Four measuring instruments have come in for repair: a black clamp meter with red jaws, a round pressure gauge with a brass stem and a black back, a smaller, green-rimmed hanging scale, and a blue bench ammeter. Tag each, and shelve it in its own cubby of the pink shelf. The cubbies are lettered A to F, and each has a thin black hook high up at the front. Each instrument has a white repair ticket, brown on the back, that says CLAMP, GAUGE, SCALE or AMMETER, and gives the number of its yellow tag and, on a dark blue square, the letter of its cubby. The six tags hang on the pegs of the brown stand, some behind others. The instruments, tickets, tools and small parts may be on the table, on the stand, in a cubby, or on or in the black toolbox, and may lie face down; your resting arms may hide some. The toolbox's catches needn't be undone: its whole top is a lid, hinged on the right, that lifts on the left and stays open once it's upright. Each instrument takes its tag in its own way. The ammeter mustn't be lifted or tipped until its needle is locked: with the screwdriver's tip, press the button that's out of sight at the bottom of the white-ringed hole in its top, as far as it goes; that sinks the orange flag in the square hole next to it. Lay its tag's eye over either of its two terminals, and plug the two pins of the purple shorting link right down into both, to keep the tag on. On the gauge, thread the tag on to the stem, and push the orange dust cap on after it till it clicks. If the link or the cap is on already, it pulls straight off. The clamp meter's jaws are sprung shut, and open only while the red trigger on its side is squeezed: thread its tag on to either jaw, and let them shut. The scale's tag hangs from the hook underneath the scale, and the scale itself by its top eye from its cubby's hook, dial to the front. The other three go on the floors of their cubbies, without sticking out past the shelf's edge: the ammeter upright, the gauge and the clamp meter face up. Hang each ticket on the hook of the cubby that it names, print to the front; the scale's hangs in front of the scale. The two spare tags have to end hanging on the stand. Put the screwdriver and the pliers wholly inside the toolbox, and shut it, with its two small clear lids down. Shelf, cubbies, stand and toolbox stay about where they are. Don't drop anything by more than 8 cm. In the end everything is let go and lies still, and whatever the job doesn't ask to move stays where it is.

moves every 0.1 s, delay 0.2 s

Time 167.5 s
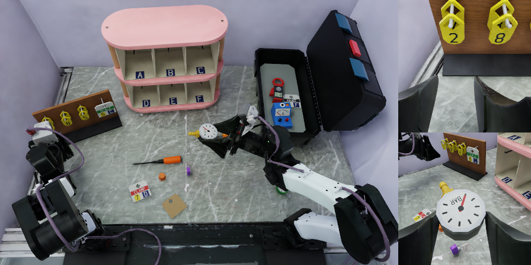C559 R508682359408492539539510592054 L382717369461526588592501540042

L493478509507499502500
R500502500 L494480508507499502500
R499503500 L496488505504499501500
R499503500 L499496501
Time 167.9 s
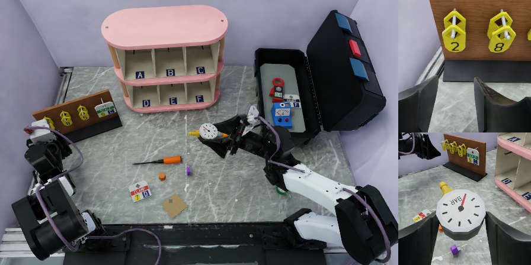C559 R508681359408492539539510592054 L381711372460520589591500541042

R499503500
R500503500
R500502500
R500502500
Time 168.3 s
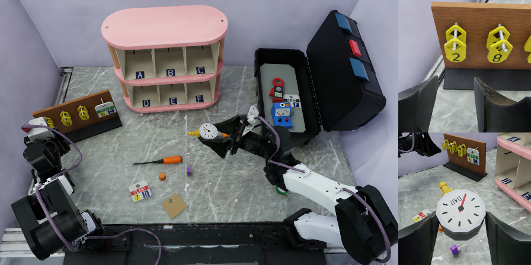C559 R508681359408492539539510592054 L381711372460519590591499541042

hold
hold
hold
hold
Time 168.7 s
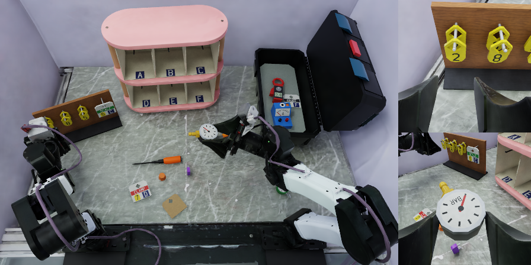C559 R508682359408493539539511592054 L381711372460519590591499541042

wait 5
L497498505500500501500
L494494510501499502500
L492494514
L490496516
L493497512
L494496511
